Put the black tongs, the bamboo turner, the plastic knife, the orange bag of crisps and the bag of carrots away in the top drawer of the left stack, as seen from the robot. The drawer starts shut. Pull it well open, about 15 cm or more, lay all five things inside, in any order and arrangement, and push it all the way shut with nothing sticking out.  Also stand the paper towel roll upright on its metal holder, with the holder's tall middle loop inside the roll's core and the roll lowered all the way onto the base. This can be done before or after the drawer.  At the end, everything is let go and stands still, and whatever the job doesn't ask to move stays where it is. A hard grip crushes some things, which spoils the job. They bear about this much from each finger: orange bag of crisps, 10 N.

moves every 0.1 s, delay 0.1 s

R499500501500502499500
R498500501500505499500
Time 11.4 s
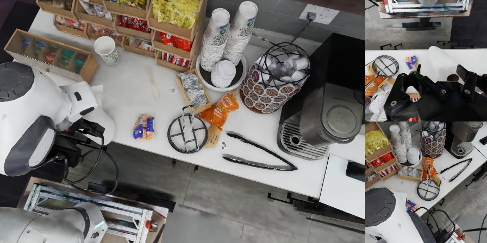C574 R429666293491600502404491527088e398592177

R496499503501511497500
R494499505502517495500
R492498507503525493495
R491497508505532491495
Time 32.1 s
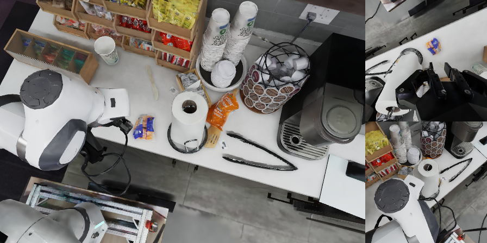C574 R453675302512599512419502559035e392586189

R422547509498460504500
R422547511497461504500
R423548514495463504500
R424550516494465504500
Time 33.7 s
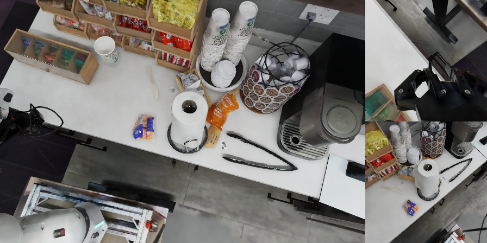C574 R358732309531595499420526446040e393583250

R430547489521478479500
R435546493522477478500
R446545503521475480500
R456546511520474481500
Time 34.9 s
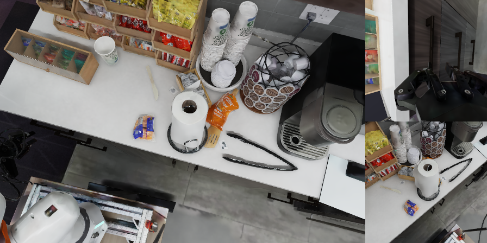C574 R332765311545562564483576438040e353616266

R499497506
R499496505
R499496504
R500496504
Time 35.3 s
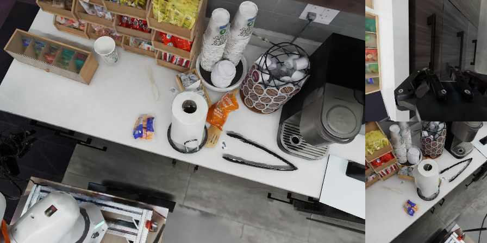C574 R332766312544562565484577438040e353617266

R501496503
R501497502
R501497501
R501497501
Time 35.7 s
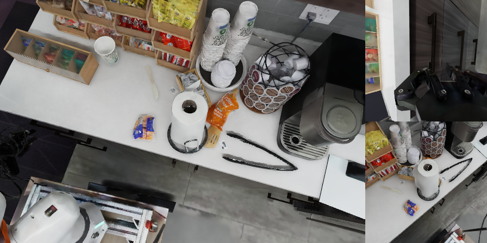C574 R332766313544562565483577438040e353617266

R501497501
R501497501
R501498500
R501498499
R501499498
R501500498
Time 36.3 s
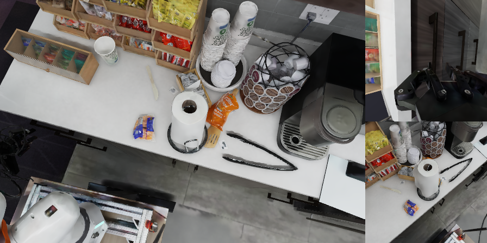C574 R332765314544562565484577438040e354616267

R501500497
R501500497
R501500498
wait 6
R504505505
R508510511
R511515516
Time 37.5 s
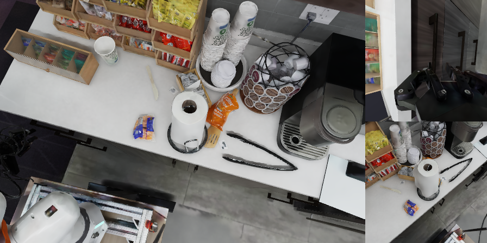C574 R332765314544562565484577438040e354616267

R513521520
R513525520
R511527518
R507527516
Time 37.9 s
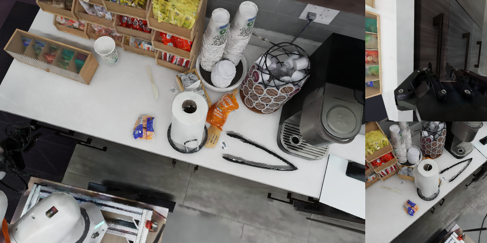C574 R337767319545561565485577438040e355617269

R503525515
R499521511
R496518508
R495515505500501503460
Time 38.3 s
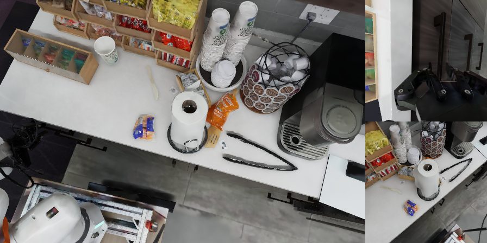C574 R340770322545561565486577438040e356620272

R495513504500501503460
R495513504500501502462
R496512505500501502473
R497510506501501501483
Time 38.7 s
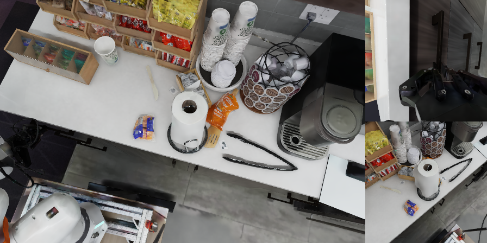C574 R339771321545562564484576437015e355620272

R497508507501501501488
R497508507501501501488
R497508507501501501488
R497508507
R497508507
R497508507
R497508507
R497508507
R497508507
R497508507
R497508507
R497508507
R497508507
R497508507
R497508507
R495508500
R493508493
R489508478
R485508462
R481508445
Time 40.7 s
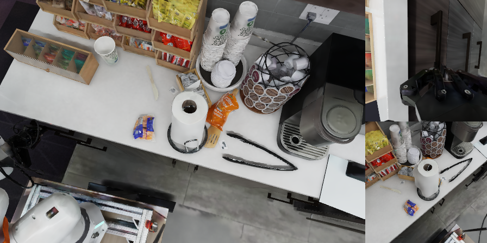C574 R339772321545562564484576438013e355620271

R477508431
R475508423
R474508421
R475508423
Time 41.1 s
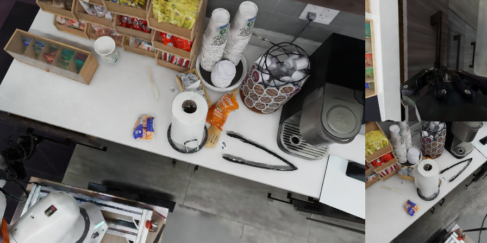C574 R335772307545561565483577439012e351621267

R476508426
R476508429
R477508430
R478508436
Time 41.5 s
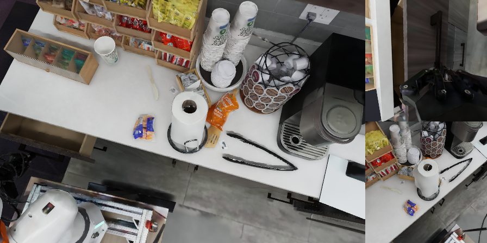C574 R330772288545561565483577439012e346621260

R479508440
R482508451
R484508460
R487508470
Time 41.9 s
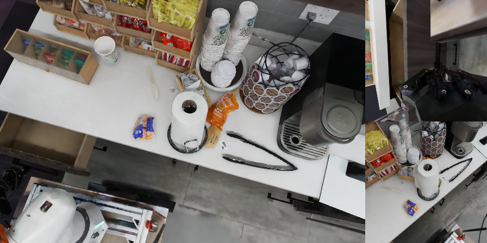C574 R326772274544562565483577438012e343622255

R489508477
R490508483
R491508486
R491508487
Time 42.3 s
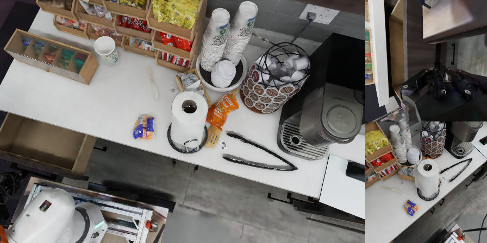C574 R325772270544562565483577438012e341622253

R491508487
R491508487
R491508487
R491508487
R491508487
R490508483
R489508478
R488508475
R488508474
R489508477
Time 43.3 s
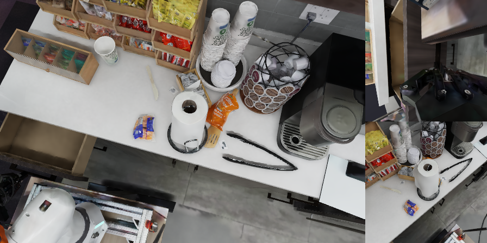C574 R325772268544561565483577439012e341623253

R490508481
R495504490499500500525
R499499498499500500524
R499499500499500500524
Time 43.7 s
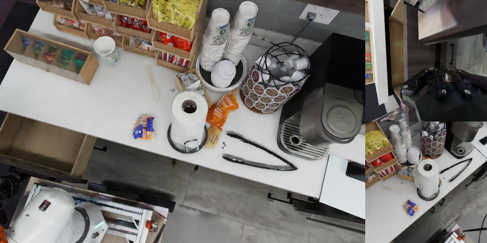C574 R324772266544562565483577438017e340623252

R501499502499500500515
R496492495499500500505
R491485487
R485465478
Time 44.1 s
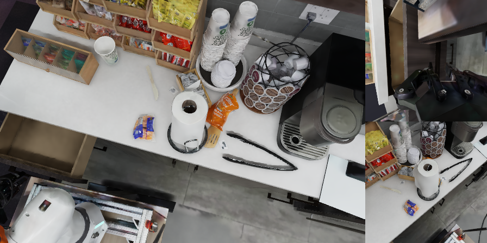C574 R324772266544562565483577438037e341622252

R482446471
R492434484495506504500
R504429498490512509500
R527435521485519514500
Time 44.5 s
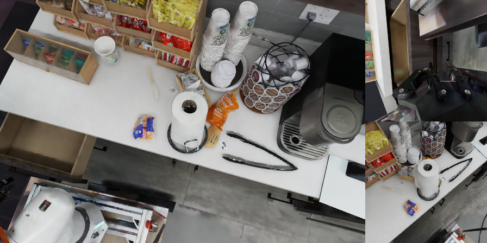C574 R317762259543566561477574437037e345615250

R545443537481523519500
R564452550480526522500
R575457554481527523500
R581462554484526523500
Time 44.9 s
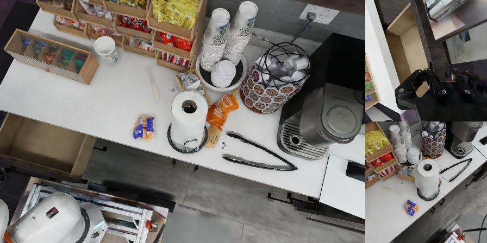C574 R324748270540584537448554434037e366596254

R581465553487525522500
R580468552489523521500
R578471552490521520500
R576473552492518518500
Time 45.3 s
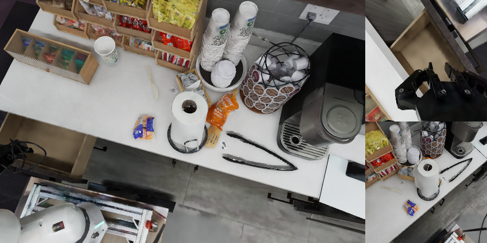C574 R347740289527596512421528445037e389584249

R575475552493515516500
R575478550495512514500
R574480548496509512500
R575482546497505510500
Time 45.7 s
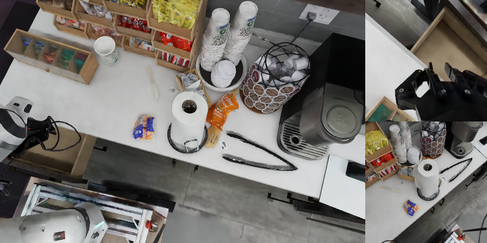C574 R370734307512599500409510459037e400580243

R575484546498502508500
R575485546499499506500
R575487546500496504500
R575489545500496503500
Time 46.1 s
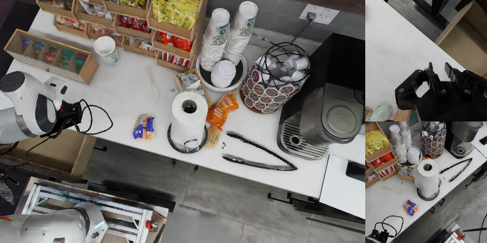C574 R395730322504600500408503462037e406580244

R575492545499496503500
R575495546500498503500
R575498548500499504500
R574500550502501504500
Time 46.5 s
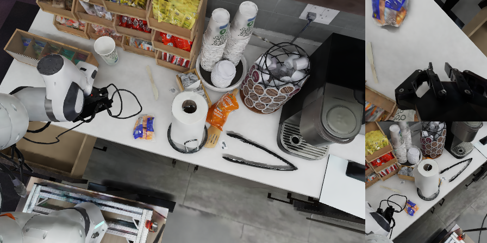C574 R419725335502600504408504460037e411581248

R574501551502502505500
R573503552503503505500
R572504552504504506500
R565508550504504506500
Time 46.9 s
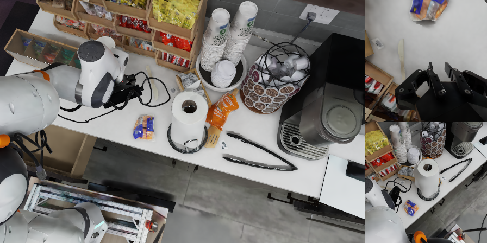C574 R444724349500600510407504464037e418585256

R558510547504504506500
R545516541503503505500
R534520537502502505500
R516523527501501505500
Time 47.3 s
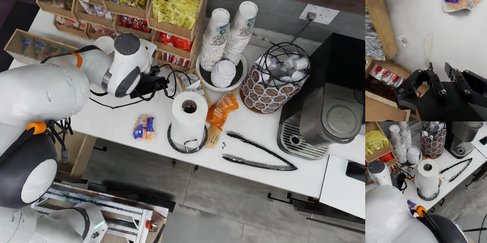C574 R464725360499599516405504470037e425591265

R503525520500500504500
R495519514500499504500
R492511511500498503500
R493504509501498503500
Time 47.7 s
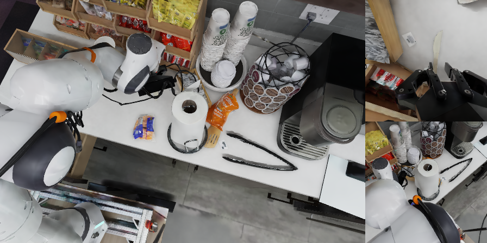C574 R468732364497599516404502471037e429596271

R494501508501499503500
R495500506
R494501505
R495502504
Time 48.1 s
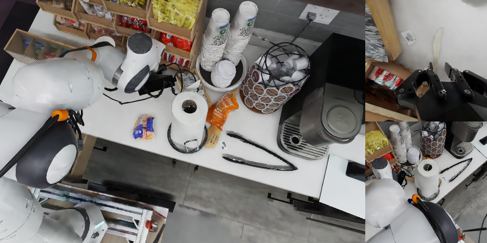C574 R467732366496599516404501471037e429597272

R496502502
R498502501
hold
hold
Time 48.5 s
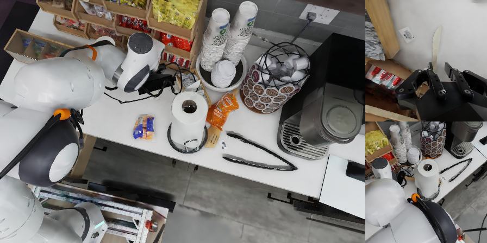C574 R466732367495598517404500470037e429597272

hold
hold
hold
hold
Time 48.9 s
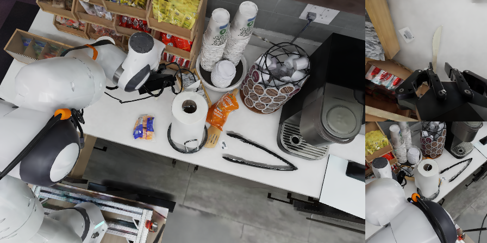C574 R466733367494599516404499470037e430598273

R500508501
R500516503
R500524504
R501528506
R503524508
R504519508
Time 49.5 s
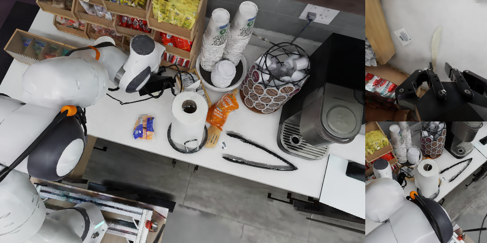C574 R465738366493599514405497470037e431600275

R504513508502500498500
R504508507503500498500
R503506507503500498500
R503505506503500498500
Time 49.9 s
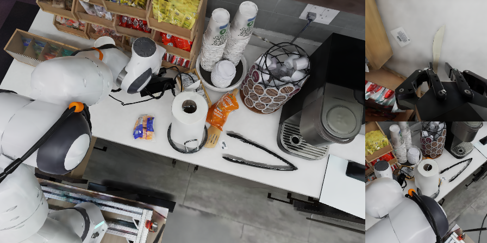C574 R465742367493599514405497470037e432603277

R503504505502500498500
R503503505502501498500
R503502505502501498500
R503502504502501498500
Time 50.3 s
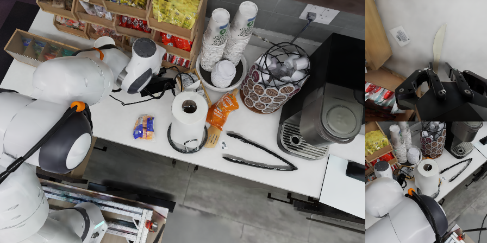C574 R465743367493599514405497470037e432603278

R503502504502501498500
R502502503
R501501502
hold
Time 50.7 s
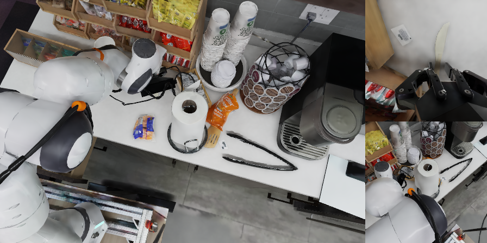C574 R466743368494599516405499470037e432604278

hold
hold
hold
hold
R499500499500500499464
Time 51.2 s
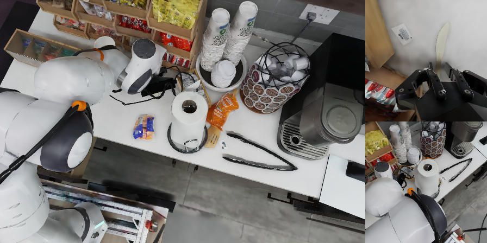C574 R466743369494598516405499470037e432604278

R499500499500500499464
R499500498500500500466
R500501497500500500477
R501501497500500500482
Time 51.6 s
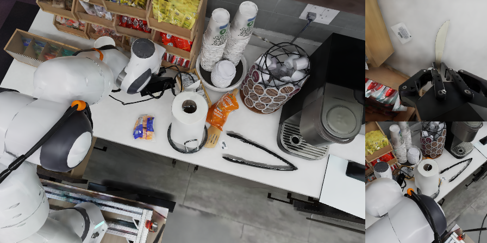C574 R466743369495598517405500470019e432604278

R501501497500500500482
R501501497500500500482
R501501497
R501501497
R500501497
R500501497
R500501497
R500501497
R500501497
R500501497
R500501497
R500501497
R500501497
R500501497
R499491490
R497482484499499500490
R480471471498491499490
R464460462498484498490
R443456454496476496490
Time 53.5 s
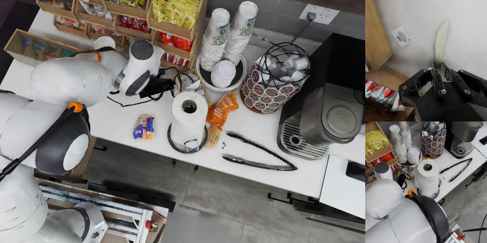C574 R464741366495599516405500468019e430601276

R426455449495471496490
R416458445494468495490
R413461443493467495490
R415465442493468494490
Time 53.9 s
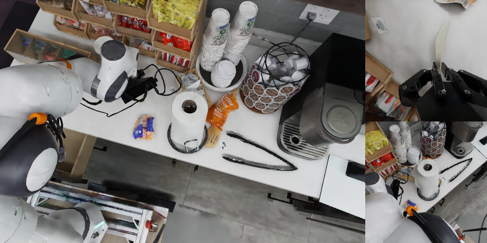C574 R444732355495599511417502445019e422590265

R418467442493469494490
R420470443494471494490
R422472444494473494490
R423475446495476494490
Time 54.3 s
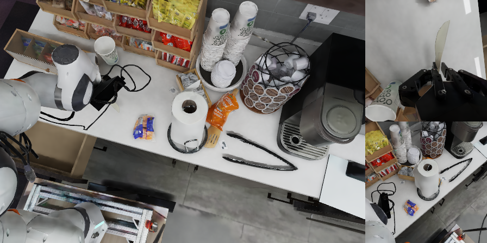C574 R417726341498600505438502422019e412583252

R423477447496479493490
R424482448498483493490
R424485449499485494490
R425492451500488495490
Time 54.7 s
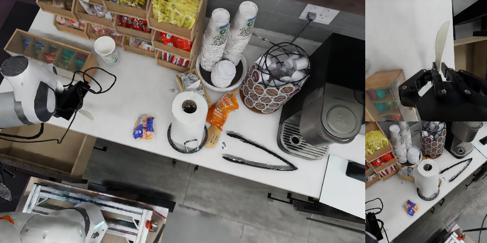C574 R391723327501600501456502410019e405579241

R425496454501491496490
R424505460502493498490
R423512466502494500490
R422524474503494504490
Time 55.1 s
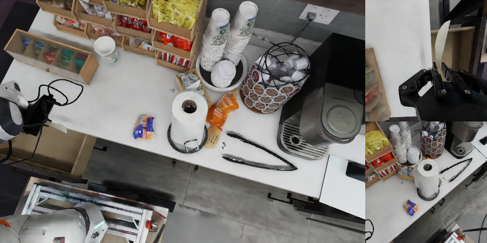C574 R366724313503600502465503406019e400578236

R421535481502494507490
R422550488501495510490
R423561493499496512490
R429573499498497512490
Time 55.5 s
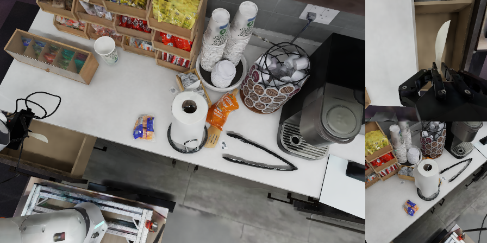C574 R344732304497600507471506404019e395582245

R436583504497498511490
R450591508497499508490
R459595511498499505490
R470590513
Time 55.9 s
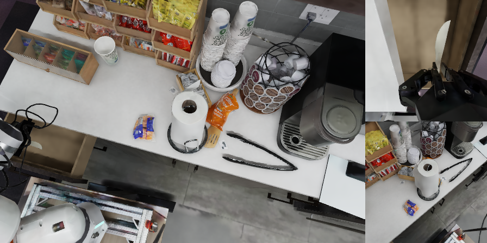C574 R327753301485599505473500404019e384595267

R477583514
R483569515
R486557516
R489541516
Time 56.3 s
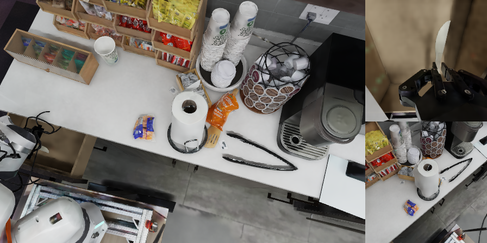C574 R322775301483599503473498404019e369613278

R491530515
R492518514
R494510512
R495505511
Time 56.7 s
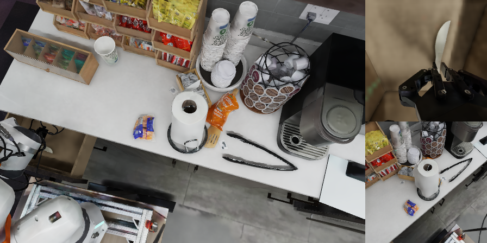C574 R321784302483599503474498404019e364621281

R495503510
R496503510
R496503509
R497503508
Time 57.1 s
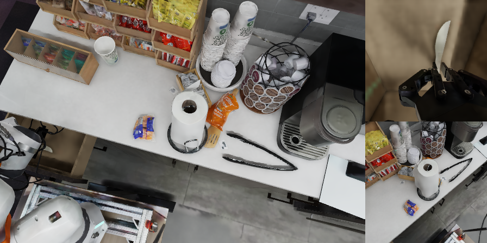C574 R320784303483598504474499404019e364622281

R498503505
R500502502
hold
hold
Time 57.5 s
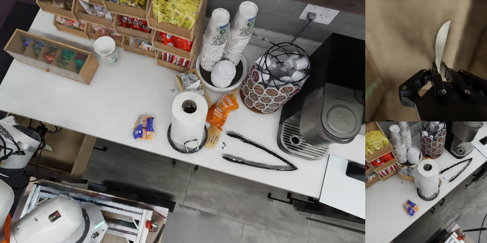C574 R319785305483598505474500404019e363623281

hold
hold
hold
hold
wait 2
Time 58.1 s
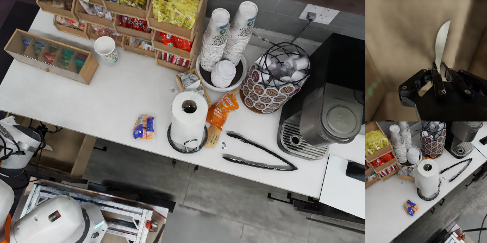C574 R320785305484599505474500404019e363623281

hold
hold
R500498500500500500518
R500498500500500500518
R501488500500500500518
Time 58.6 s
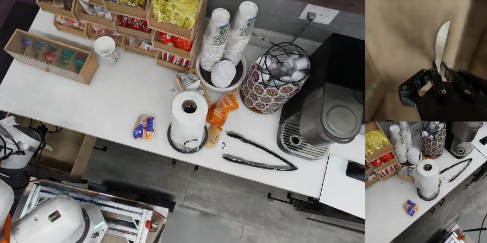C574 R320785305484599504474500404023e363623281

R502477500500500500510
R505456499
R508438496
R526424494498506499500
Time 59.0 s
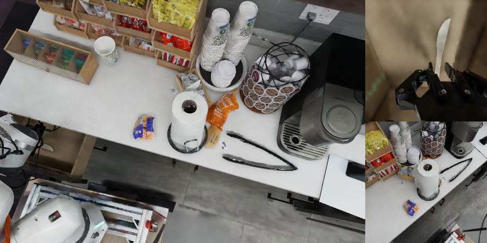C574 R319781306484599505473501404037e366619279

R544416493497511497500
R565418494496517495500
R577422493495521493500
R585429493495523492500
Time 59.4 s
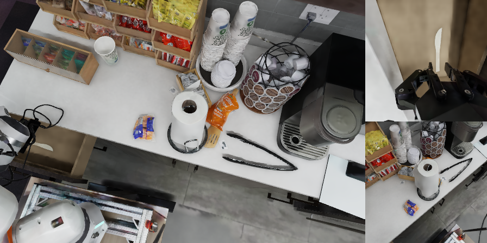C574 R328760308488599504462499408037e380601273

R587435492495524492500
R589442493496522492507
R591448494497520493507
R593455497498517494517
